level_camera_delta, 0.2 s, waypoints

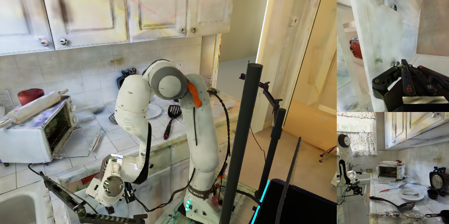R -286 859 711, -30 82 49, 42 58 -70, 0. Camera 721, 0 47 88, 100 0 0

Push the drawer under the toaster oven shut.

R470503533500498498500
